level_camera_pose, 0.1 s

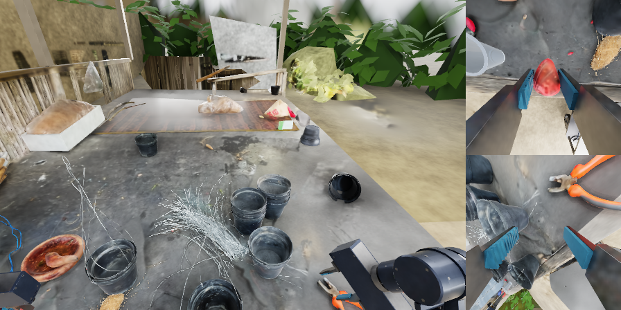R 271 595 342, -28 87 41, 50 50 -71, 61. L -537 628 292, -2 99 16, 99 0 12, 31. Base. Camera 754, 0 50 87, 100 -1 0
R568649335472587541550550429061 L366657323498599516599500512031 B500500500

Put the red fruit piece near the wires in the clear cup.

R568649336472587541550550429060 L353657322498599515599500514029
